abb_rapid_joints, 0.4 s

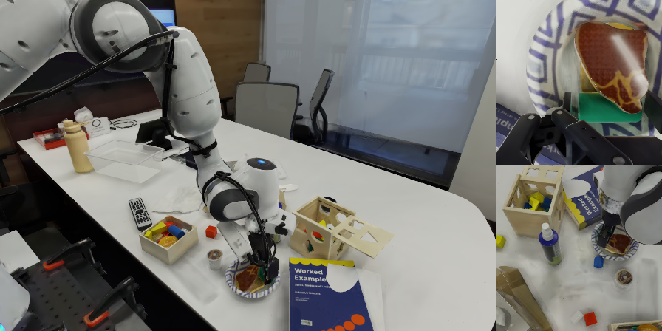R joints -18 55 -4 -111 10 165 -7, 522 -218 32, -2 0 -100, 40 91 -1, 73. Camera 39 -579 669, 69 57 -44, 63 -77 -1
MoveAbsJ [-17.8,55.1,-3.9,-111.0,10.2,165.5,-7.1], vmax, fine, tool0;
g_MoveTo 73.0;

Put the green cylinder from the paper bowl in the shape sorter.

MoveAbsJ [-18.5,55.6,-3.3,-110.2,10.4,165.9,-7.5], vmax, fine, tool0;
g_MoveTo 72.9;
